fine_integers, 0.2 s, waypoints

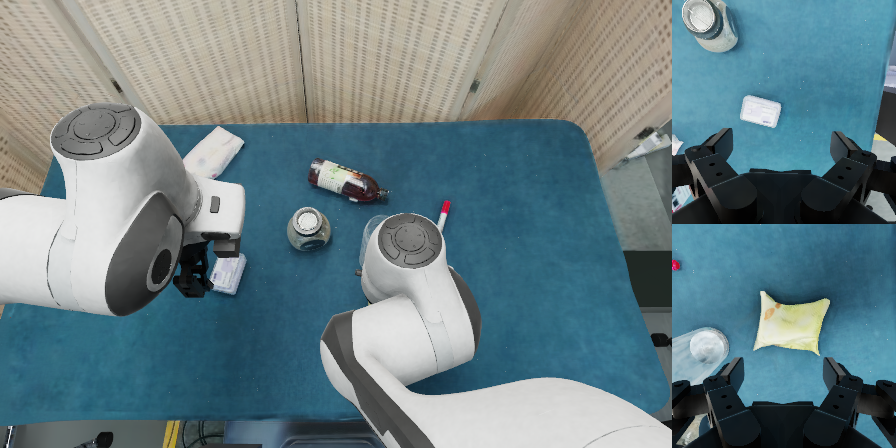R 346 -93 146, 0 -1 -100, -99 17 -1, 70. L 384 187 280, 0 1 -100, -100 -2 0, 85. Camera 187 -13 879, 39 1 -92, 2 -100 0
34567,-9279,14597,20203,-24024,151,6992,38438,18739,28041,-22422,21940,95,8492

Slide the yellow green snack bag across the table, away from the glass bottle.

34991,-4771,9097,19444,-24694,-34,7000,40278,16370,26841,-22681,21847,46,8492
